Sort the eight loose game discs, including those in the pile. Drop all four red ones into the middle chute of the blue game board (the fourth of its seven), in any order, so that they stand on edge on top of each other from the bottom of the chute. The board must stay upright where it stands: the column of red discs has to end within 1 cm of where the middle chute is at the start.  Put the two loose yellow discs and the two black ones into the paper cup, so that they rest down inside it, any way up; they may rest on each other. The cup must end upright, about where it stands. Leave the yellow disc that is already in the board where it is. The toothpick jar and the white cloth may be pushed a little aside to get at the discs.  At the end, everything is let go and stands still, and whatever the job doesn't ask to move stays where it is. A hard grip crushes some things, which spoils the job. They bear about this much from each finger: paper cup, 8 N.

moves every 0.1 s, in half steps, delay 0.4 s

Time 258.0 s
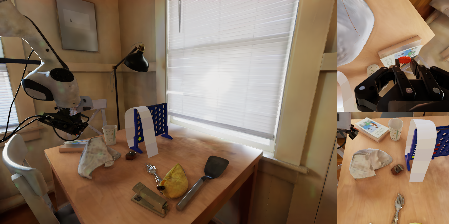C513 R390570443474580554408463511030e383439334

R566458548485530524490
R567462550482530523490
R567466552481534525490
R555478547483526518490
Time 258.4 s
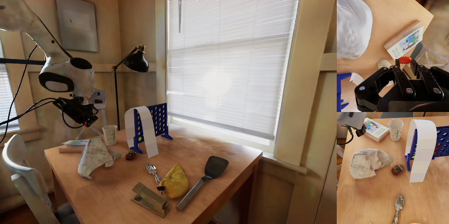C513 R401561450471581550420450533030e386439333

R567476550481528519490
R574476554480532521490
R586470558476538525490e529524551
R596466561475540527490e533528557
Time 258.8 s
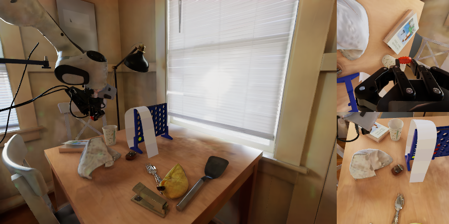C513 R409554454467580550434443548030e389439333

R598466563474542530490
R596470563474542530490
R595474566472542530490
R596478568471542528490
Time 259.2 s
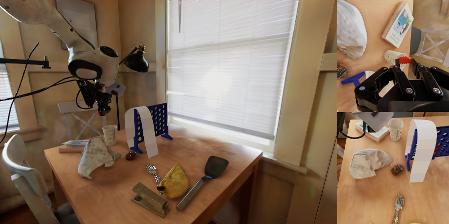C513 R418549458464580549449440562030e391440336

R575490556477530520490
R579492554476530518490
R583492555476532523490
R570494547478526518490
